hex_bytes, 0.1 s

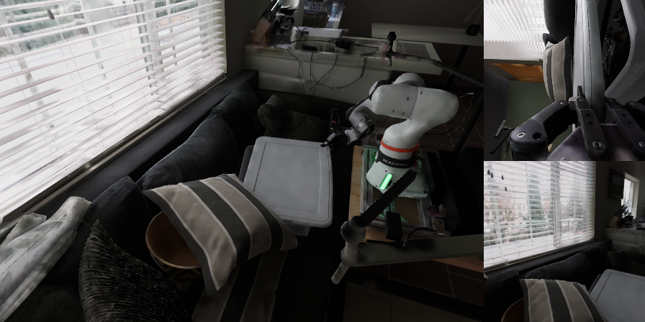R 455 892 1344, -84 1 -55, -1 100 2, 16. Camera 1080, 0 59 81, 100 0 0

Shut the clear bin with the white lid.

8007F9800800800800FFA
